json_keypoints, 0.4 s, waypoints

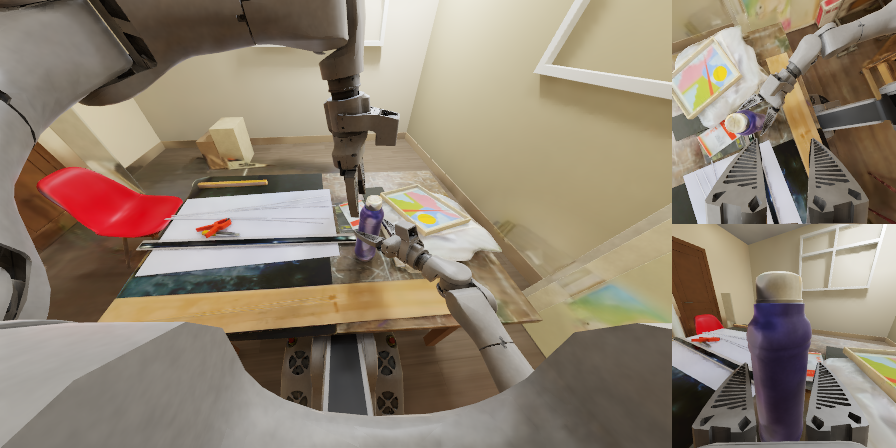R 409 -102 168, 82 51 -26, 53 -85 0, 119. L 290 -31 388, -5 -17 -98, -97 26 0, 90. Base. Head 0 45. Camera -113 26 708, 70 0 -71, 1 -100 0
{"right": {"points": [310.9, -163.1, 199.0, 372.4, -42.9, 167.7, 445.9, -160.4, 167.8]}, "left": {"points": [295.7, -10.7, 506.3, 237.3, -16.7, 388.2, 343.0, -45.4, 388.2]}, "base": [0.0, 0.0, 0.000], "head": [0.000, 0.783]}

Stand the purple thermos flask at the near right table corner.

{"right": {"points": [313.8, -161.5, 196.7, 375.3, -41.3, 165.3, 448.8, -158.7, 165.4]}, "left": {"points": [295.8, -10.7, 506.3, 237.0, -16.6, 388.2, 343.5, -45.5, 388.2]}, "base": [-0.1, 0.1, 0.000]}
